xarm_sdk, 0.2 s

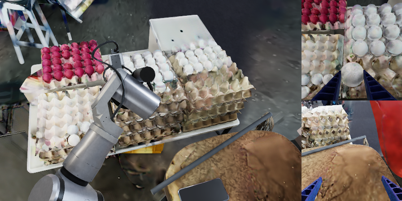R 334 -318 272, 92 26 -29, 26 -97 -3, 103. L 613 359 338, 65 28 -71, 39 -92 -1, 40. Camera 126 224 953, 60 2 -80, 12 -99 6
right.set_servo_cartesian([334.4, -318.3, 272.1, -174.9, -73.1, 10.2])
right.set_gripper_position(850)
left.set_servo_cartesian([613.0, 358.6, 338.4, -179.5, -44.9, 22.8])
left.set_gripper_position(328)

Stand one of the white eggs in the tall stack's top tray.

left.set_servo_cartesian([618.4, 353.2, 340.7, -179.7, -45.1, 22.6])
left.set_gripper_position(269)
